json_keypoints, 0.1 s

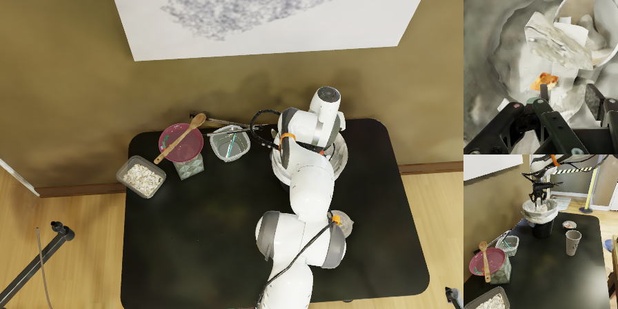R 696 -197 274, 1 0 -100, 71 70 1, 45. Camera -23 97 1602, 46 0 -89, 0 -100 0
{"arm": {"points": [694.9, -196.4, 394.0, 673.4, -219.5, 273.8, 719.2, -174.0, 274.2]}}

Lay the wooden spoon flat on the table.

{"arm": {"points": [692.4, -195.8, 396.1, 671.4, -218.4, 275.8, 716.7, -173.0, 276.5]}}
